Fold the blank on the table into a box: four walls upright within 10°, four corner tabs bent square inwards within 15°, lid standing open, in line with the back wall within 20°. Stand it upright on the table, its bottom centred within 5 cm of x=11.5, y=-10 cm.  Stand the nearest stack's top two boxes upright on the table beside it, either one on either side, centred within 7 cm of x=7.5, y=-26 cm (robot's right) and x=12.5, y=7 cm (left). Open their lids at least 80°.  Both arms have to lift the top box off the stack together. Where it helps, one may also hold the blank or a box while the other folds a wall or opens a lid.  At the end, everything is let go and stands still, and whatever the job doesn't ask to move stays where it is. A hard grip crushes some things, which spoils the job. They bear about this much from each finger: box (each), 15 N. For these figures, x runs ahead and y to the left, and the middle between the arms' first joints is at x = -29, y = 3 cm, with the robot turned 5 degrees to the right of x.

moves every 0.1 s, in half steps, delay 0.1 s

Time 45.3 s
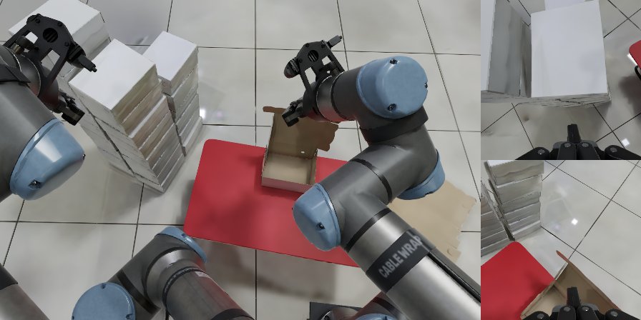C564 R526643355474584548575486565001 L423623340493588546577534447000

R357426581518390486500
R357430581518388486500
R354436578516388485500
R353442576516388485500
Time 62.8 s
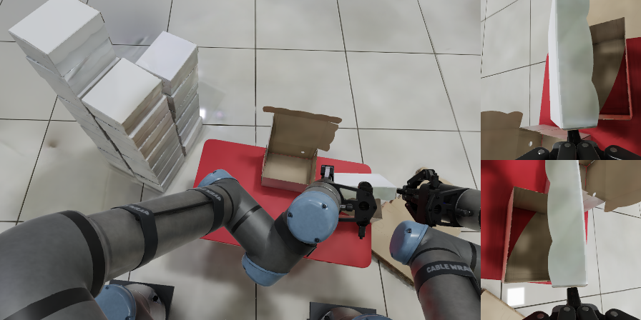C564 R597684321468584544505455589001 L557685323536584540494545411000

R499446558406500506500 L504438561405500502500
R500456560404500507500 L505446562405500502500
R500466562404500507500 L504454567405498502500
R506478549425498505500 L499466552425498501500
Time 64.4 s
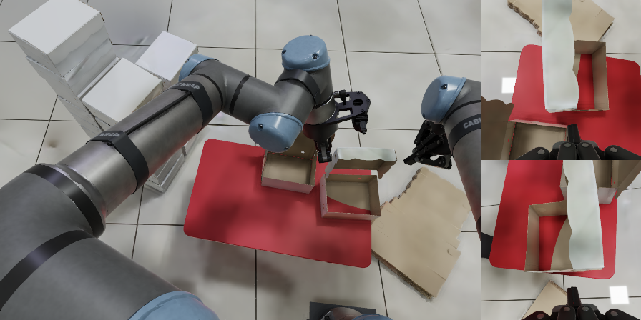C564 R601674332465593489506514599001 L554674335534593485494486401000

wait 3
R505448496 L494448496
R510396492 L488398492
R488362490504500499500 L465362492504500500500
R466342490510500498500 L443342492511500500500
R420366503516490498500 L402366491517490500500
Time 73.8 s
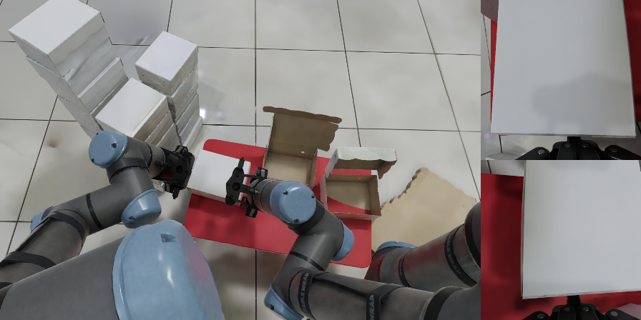C564 R507712329477588541528466590001 L470711341542588520472534410000

L505502496
L503502497
L503502497
L503502497
L503502497
L503502497
L503502497
R498504501 L503506497
R498508501 L503510497
R498512501 L503514497
R500514500 L504518494
R507510497 L497516497
R515506494 L489512500
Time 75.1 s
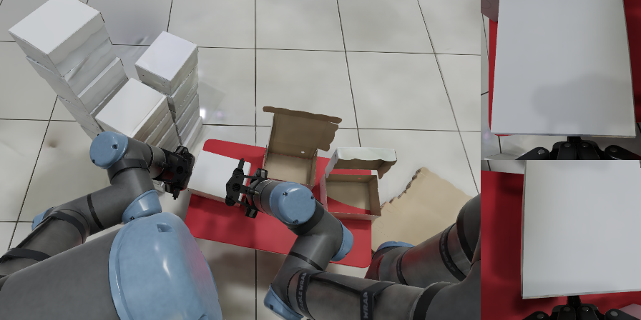C564 R507713329477588541528466590001 L470713341542588520472534410000

R508478471507500497500 L480482476507500497500
R499450447515500494500 L471452453516500496500
R494450451515500494500 L479452452516500496500
R490460463512500498500 L491462459512500498500
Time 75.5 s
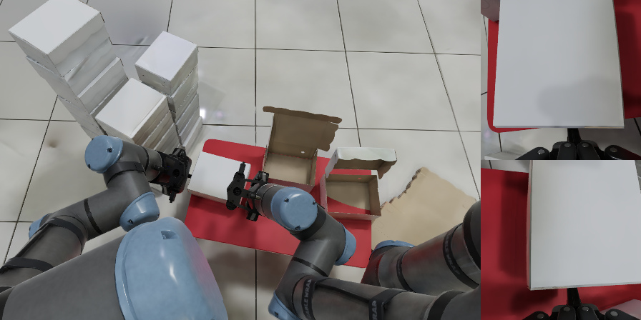C564 R507710326478587544527462589001 L467710338543587523472538412000

R490476478508500499500 L503478473507500497500
R488488492 L511490483
R490494497 L509496490
R494498500 L508498493
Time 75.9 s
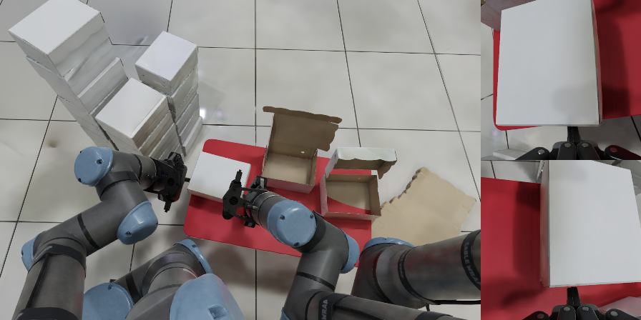C564 R506707323479586546527459587001 L467707335544586526473541413000

L505500496
L503500497
L503502497
L503502497
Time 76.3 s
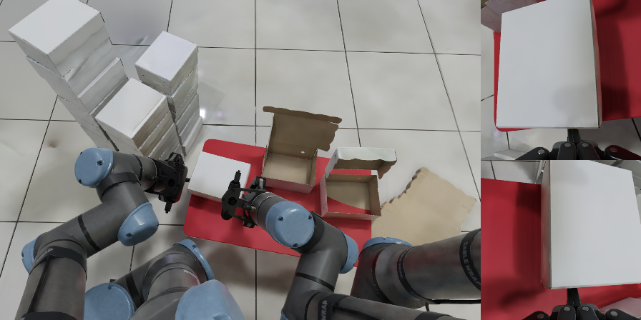C564 R505708323479586547527459587001 L468707335544586527473541413000

L503502497
L503502497
L503502497
L503502497
L503502497
L503502497
L503502497
R497478499481500507500 L502482495479500506500
R497458497462500513500 L502462493459500511500
R497436499437500520500 L502440495437500520500
R498416501420500526500 L502422499419500525500
R501406508409500531500 L505416507408500529500
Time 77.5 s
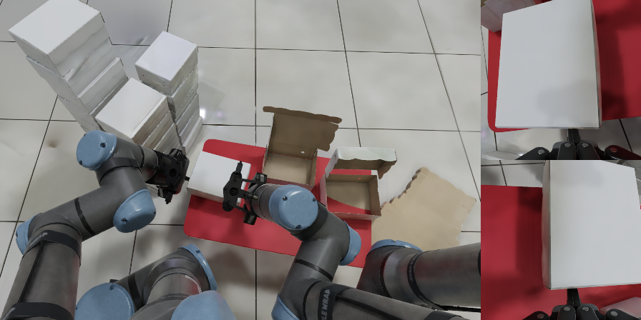C564 R505705323476591534528473592001 L468703335541590514471528408000

R502400516402502534500 L507412512401500532500
R506402528398502537500 L510414522397500533500
R509404535397502538500 L513416529394502537500
R514424531420502531500 L506436528416502528500
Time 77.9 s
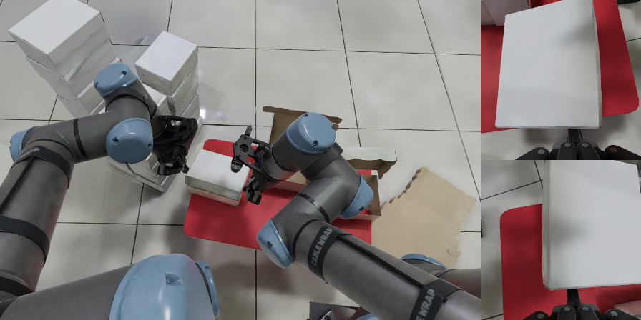C564 R506695324465594496529514595001 L468693336530593477471486405000

R518444523442502522500 L499456524441502520500
R515466518492502507500 L496478517491502505500
R513486512533502492500 L494492513533500492500
R510498509566502481500 L495502508566500481500
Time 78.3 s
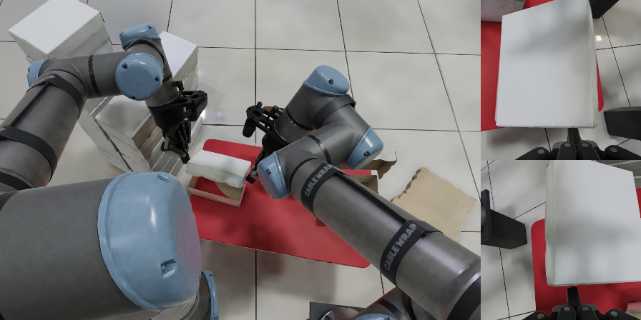C564 R507688327457586474527540587001 L468687339522586454473460413000

R507504506587500475500 L498506507586500473500
R505506507596500472500 L498508507596500472500
R505504507603500471500 L500508506602500469500
R503502507604502471500 L500506506604500471500
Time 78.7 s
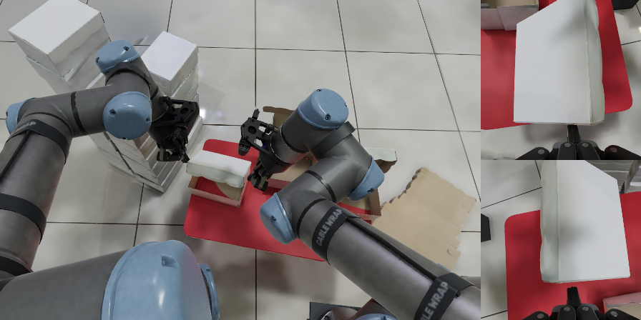C564 R508689327466594502529508595001 L468688340531593482471492405000

R503500507606502470500 L500506506606500470500
R501496508604502471500 L502504506604500471500
R499494509603500473500 L503502503603500471500
R493492509576500481500 L507500502578500479500
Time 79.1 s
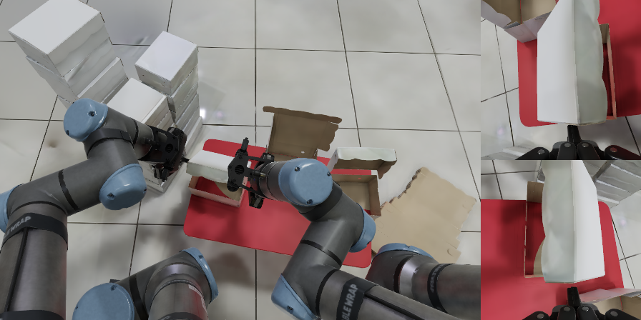C564 R508690328481586547526458587001 L468688341545585527474541413000

R488490509553500488500 L511500500553500486500
R490488506528500496500 L509498501528500494500
R493488505513500499500 L509494501510500498500
R501474515485500506500 L509478512483500506500
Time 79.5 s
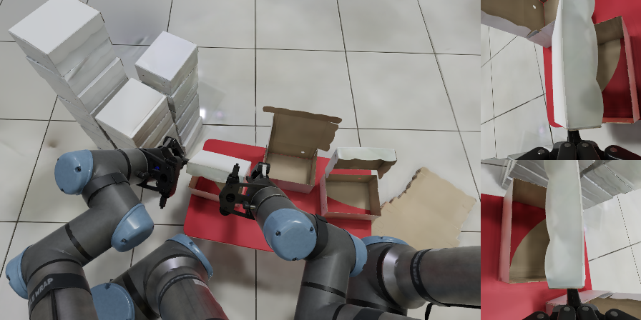C564 R507689329485575564524440576001 L469688341550575544476560424000

R505460524462500513500 L510462522462500513500
R508448538439500519500 L514452535439500519500
R512440547424500525500 L516446547424500525500
R515442556415500530500 L520450557415500529500
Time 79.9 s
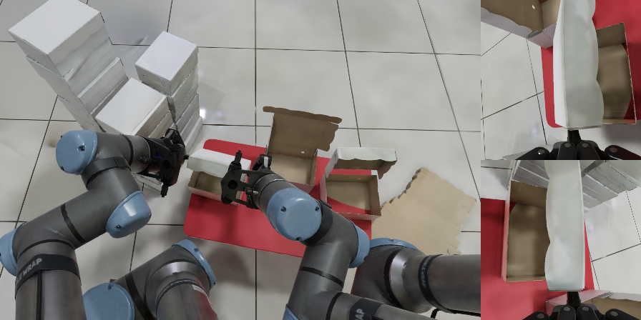C564 R508685332482585550526455585001 L470683343546584530474545415000

R517444562412500532500 L522456562411500530500
R520454567410500534500 L525466565409500531500
R520462569412500534500 L525476565411500530500
R521472554431500527500 L515486554430500523500
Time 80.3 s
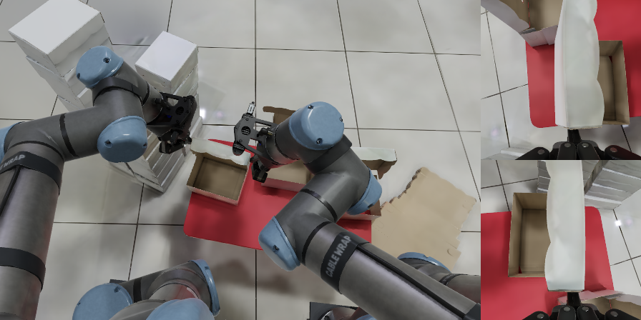C564 R510680338473594520529488595001 L472679350537593501471512405000

R523480538452500521500 L505492541449502518500
R527478520473500513500 L489490528472502511500
R532478505490500506500 L477484518487502505500
R527482498 L476484511
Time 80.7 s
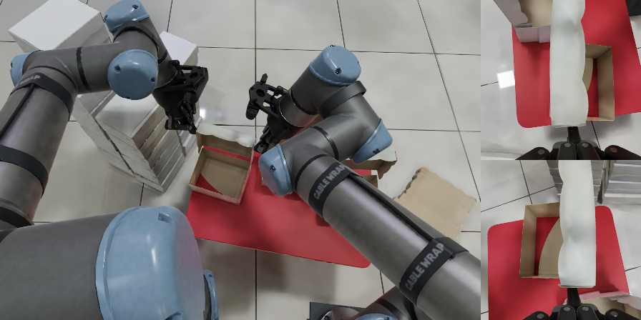C564 R513677343464593497529514595001 L473677356529593477470486405000

R520486497 L481488507
R512490498 L489492504
R506494500 L493496503
R504496500 L496498501
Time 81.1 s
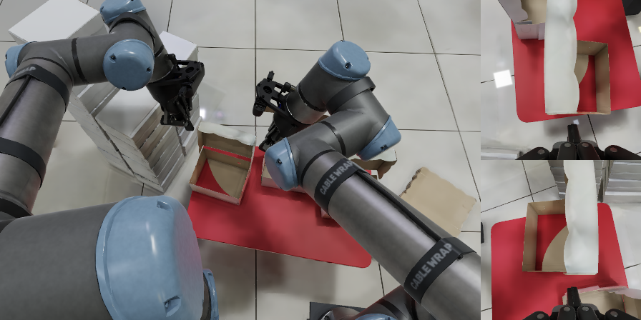C564 R515676342463593497529514595001 L471675357529593477470486406000

hold
hold
hold
hold
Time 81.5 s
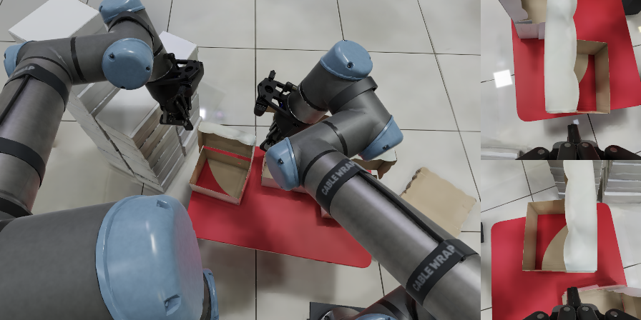C564 R515675342463593498529514595001 L471675357529593477470486406000

hold
R499462487 L492462490
R499422475 L486422480
R488392442500500500540 L475392445502500499540
R478376414500500500540 L468376416502500499540
R479402422500500500540 L473402425502500499540
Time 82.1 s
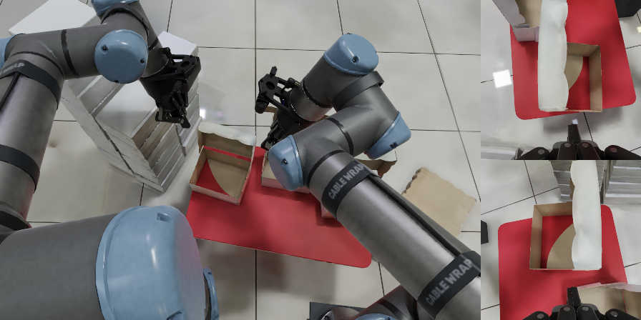C564 R515667338464593498529514595001 L468666353529593477470486406000

R483432440500500500540 L481432441500500500540
R489462466500500500540 L491462465500500500540
R494480483500500500540 L495480482500500500540
R495490493500500500540 L499490492500500500540
